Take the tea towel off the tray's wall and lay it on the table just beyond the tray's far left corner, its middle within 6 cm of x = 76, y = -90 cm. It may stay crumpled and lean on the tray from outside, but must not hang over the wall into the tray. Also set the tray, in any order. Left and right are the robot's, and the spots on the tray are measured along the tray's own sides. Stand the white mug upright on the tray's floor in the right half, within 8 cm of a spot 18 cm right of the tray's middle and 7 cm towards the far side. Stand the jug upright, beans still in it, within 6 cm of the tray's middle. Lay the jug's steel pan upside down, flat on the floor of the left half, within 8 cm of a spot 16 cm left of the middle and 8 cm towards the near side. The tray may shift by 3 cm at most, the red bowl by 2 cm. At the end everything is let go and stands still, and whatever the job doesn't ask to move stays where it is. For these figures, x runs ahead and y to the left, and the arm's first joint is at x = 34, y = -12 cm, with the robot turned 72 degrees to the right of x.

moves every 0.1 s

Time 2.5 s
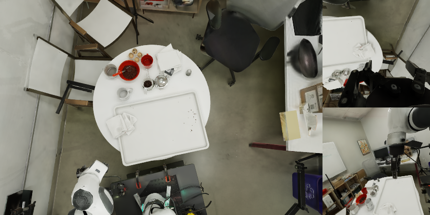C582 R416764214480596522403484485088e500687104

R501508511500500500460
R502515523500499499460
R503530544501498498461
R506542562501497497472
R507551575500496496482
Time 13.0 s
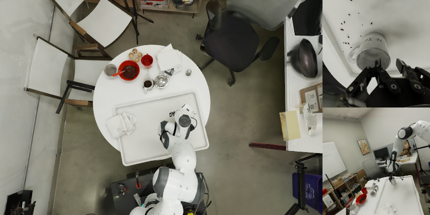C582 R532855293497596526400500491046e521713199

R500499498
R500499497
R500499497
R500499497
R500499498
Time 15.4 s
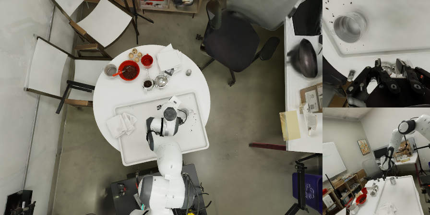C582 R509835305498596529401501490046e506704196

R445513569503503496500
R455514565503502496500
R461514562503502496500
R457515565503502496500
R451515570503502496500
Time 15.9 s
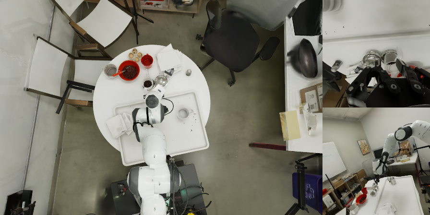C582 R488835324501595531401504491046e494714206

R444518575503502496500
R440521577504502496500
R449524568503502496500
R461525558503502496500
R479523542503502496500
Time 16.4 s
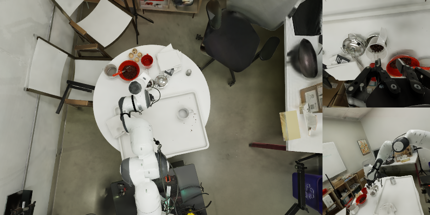C582 R468838342502595532401505491046e484730214

R493518530503502497500
R501515520503502497500
R503511514502502497500
R502510510502502497500
R500509508501501498500
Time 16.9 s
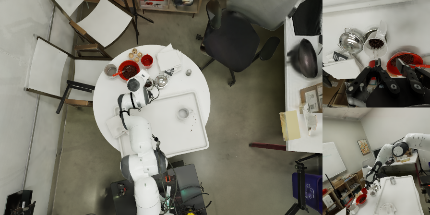C582 R467840347503594534401506492046e482737217

R499509507
R499506505
R499503503
hold
R500498500
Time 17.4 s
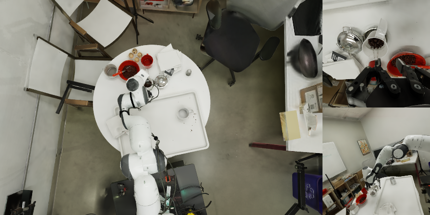C582 R467843349505594534401508492046e482741218

R501497499
R501498499
R501499498
R500500498
R500500498
R500500498
R500499498
R500499498
R501511498
R502522498
R502534499
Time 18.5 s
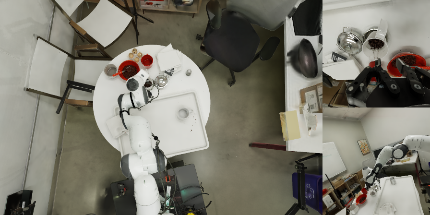C582 R467845348505594533401508492046e482742218

R503543501
R502539505
R502532509503500500500
R501525512504500501500
R500520513504500501500
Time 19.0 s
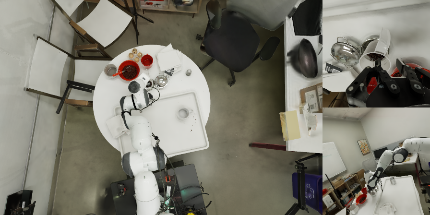C582 R468857346506595531401508492046e482749219

R500513513504500501500
R500508512504500501500
R500504511504500501500
R499502509503500501500
R499502508503500501460
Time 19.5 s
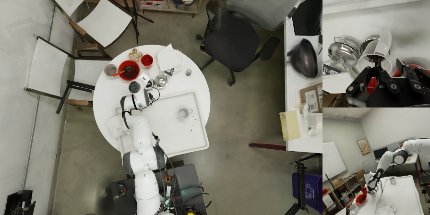C582 R468859348506595532401508492044e482753220

R499502508503500501460
R500503506503500501460
R500503504502500501468
R500502502501500500478
R500500501500501500488
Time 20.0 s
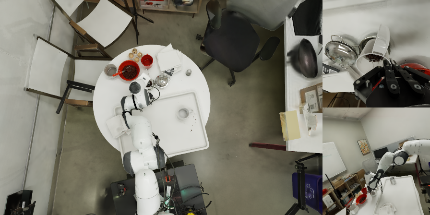C582 R468860349505594535401508492005e482754220

R500499500500500500495
R500499500500500500495
R500499499500500500495
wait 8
R499485499
R499471499
R504453485
R509440470498501500495
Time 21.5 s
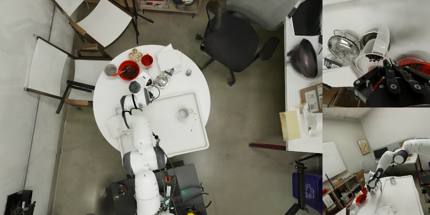C582 R468853351505593537401508493005e482749219

R518452442497502500495
R526468418497503500495
R531487397495503500495
R535511372491503499495
R536534352487503499495
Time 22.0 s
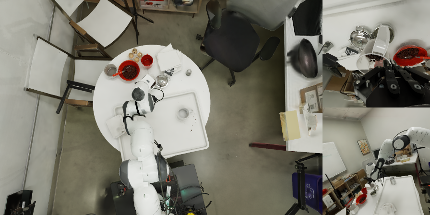C582 R477831342505588546400507497005e484722211

R536547339485502499495
R534551334484502499495
R532544337486502499495
R528531348489502499495
R524512368493501500495
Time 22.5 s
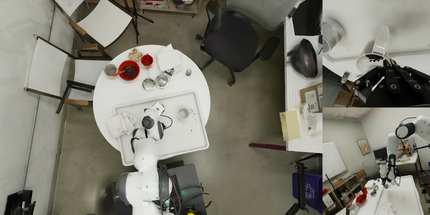C582 R492846295508593536400508501005e486706200

R515509405497500501495
R508515434
R501522464
R497527484
R494526499
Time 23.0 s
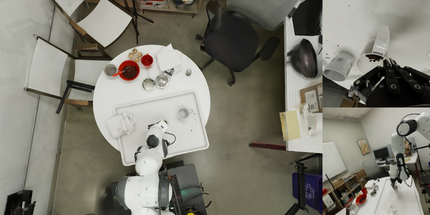C582 R497853272507594533400507502005e486703197

R494524506
R494516509
R495509512
R495504512
R495501512
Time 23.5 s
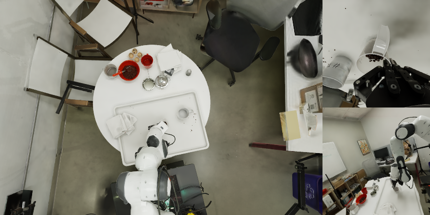C582 R497858271507594533400507502005e485706200

R495500511501499499540
R495500510501499499540
R496501508500499499538
R497503505500500500528
R500504501499500500519
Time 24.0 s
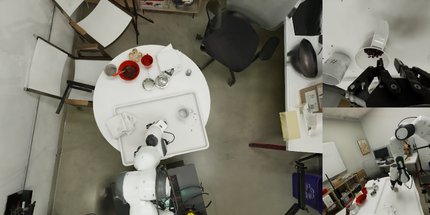C582 R496858274507593535400508501041e483707201

R501503499499500500509
R501502498
hold
hold
hold
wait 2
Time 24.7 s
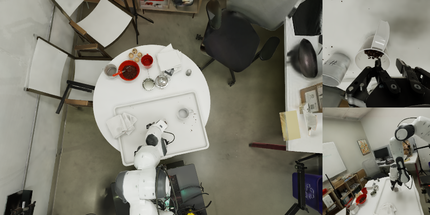C582 R496859274508594534400508501045e483708201

hold
hold
R499498500
R498498500
R498498500
R499498500
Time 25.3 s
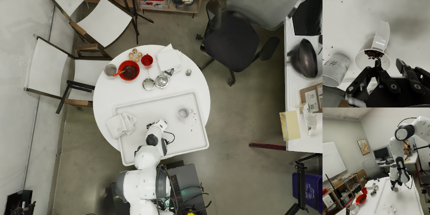C582 R496859274508594534400508501045e484708201

R499498500
hold
hold
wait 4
R499487494
R498475489
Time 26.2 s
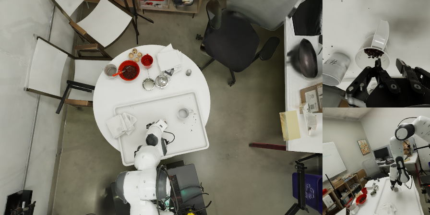C582 R496858274507594534400507501045e484706199

R492454481500495498506
R486438473500490497506
R476445474500479494500
R467458475500469492500
R464476479500463490500
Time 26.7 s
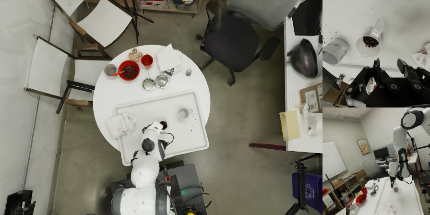C582 R488841269505593536403513478051e483694187

R465489484500461488500
R466496489501460488500
R465498493502459488500
R465497496502459489500
R465496497503459489500
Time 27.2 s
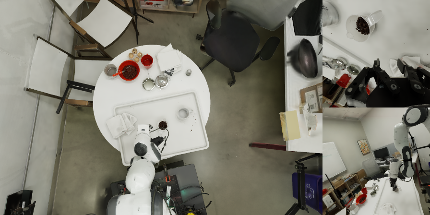C582 R474840263499593536431525432051e480692183

R466496499503460490500
R466496501503461490500
R466496502503463491500
R465497502503464491500
R462498502503462491500
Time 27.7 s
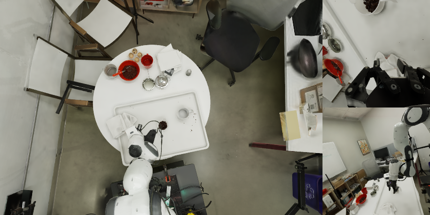C582 R462839261493593535476533409051e479692182

R460499501502461490500
R455501500502460490500
R452502500502460490500
R454503500502468492500
R456505500501476494500
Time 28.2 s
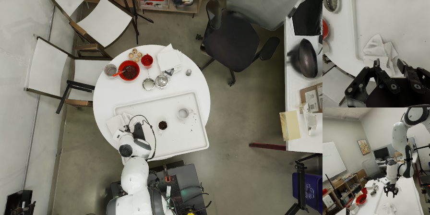C582 R446839259489594533526535410051e480692183

R470505501500486496500
R482506502500492499500
R492507503500497500500
R496507503
R496508503
